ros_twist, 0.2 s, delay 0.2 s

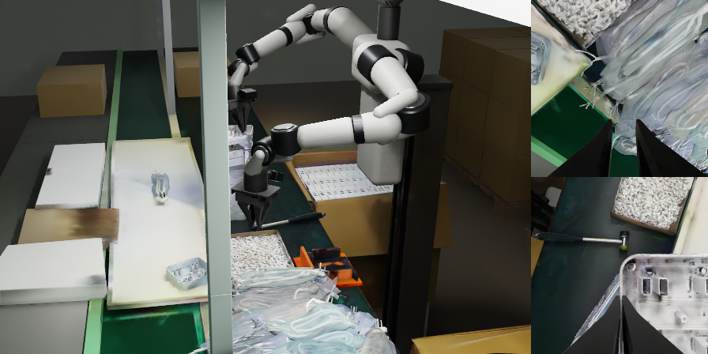R 363 -187 308, -14 45 -88, 95 30 0, 2. L 421 336 242, 0 0 -100, -76 64 0, 19. Camera 679 1745 944, -18 -91 -38, -98 20 0

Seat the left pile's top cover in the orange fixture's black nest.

right_twist: {linear: {x: -0.002, y: 0.007, z: -0.002}, angular: {x: 0.01, y: -0.01, z: 0.00}}
right_gripper: {position: 0.000}
left_twist: {linear: {x: 0.000, y: 0.000, z: 0.000}, angular: {x: 0.00, y: 0.00, z: 0.00}}
left_gripper: {position: 0.020}
